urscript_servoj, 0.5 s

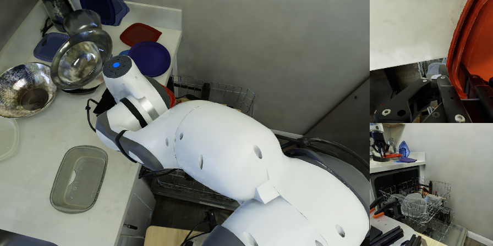R joints 22 9 20 -121 -10 132 154, 444 375 76, 8 -2 -100, 96 -25 8, 20. Camera 88 197 825, 45 5 -89, 11 -99 0
servoj([0.3830, 0.1634, 0.3505, -2.1046, -0.1777, 2.3074, 2.6914])
rq_move(198)

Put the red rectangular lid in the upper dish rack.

servoj([0.2836, 0.1198, 0.3166, -2.1659, -0.1576, 2.3553, 2.3790])
rq_move(255)
